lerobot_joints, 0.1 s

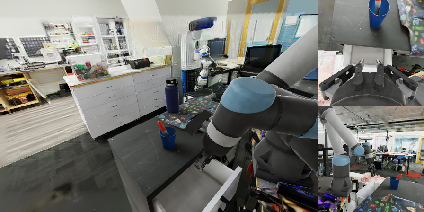R joints -160 -107 157 -152 -105 35, 233 158 77, 27 -17 -95, -31 -95 9, 39. Camera 185 485 448, 47 -77 -44, -87 -48 -9
{"j1.pos": -160.3, "j2.pos": -106.9, "j3.pos": 157.1, "j4.pos": -151.7, "j5.pos": -104.9, "j6.pos": 35.5, "grip.pos": 46}

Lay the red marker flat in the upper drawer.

{"j1.pos": -177.3, "j2.pos": -108.8, "j3.pos": 155.9, "j4.pos": -163.4, "j5.pos": -99.3, "j6.pos": 13.2, "grip.pos": 53}
